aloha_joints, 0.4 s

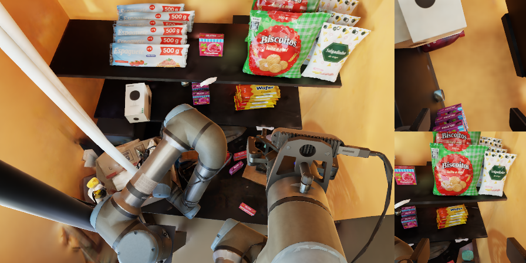R joints 68 -147 109 -105 -81 -14, 273 -145 1024, 80 -17 -58, -13 -99 11, 88. L joints 55 -14 136 -302 -50 -75, 509 239 505, 99 10 2, 1 -27 96, 88. Camera 82 0 1462, 39 8 -92, 9 -99 -5
[0.968, -0.240, 2.376, -5.274, -0.881, -1.302, 1.00, 1.183, -2.568, 1.907, -1.827, -1.419, -0.245, 1.00]

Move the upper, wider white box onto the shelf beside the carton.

[1.377, -0.275, 2.376, -5.227, -1.227, -1.584, 1.00, 1.183, -2.568, 1.907, -1.827, -1.419, -0.245, 1.00]
